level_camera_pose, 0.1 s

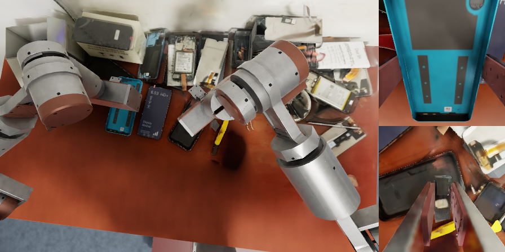R -12 573 125, -17 96 20, 77 0 64, 14. L -237 577 132, -1 100 0, 98 1 -20, 76. Camera 661, -8 99 12, 100 8 0
R497643281483596520577500564014 L441644283499600500598501480076

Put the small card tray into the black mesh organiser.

R498643282483596521578500562009 L441644283499600500598501480071
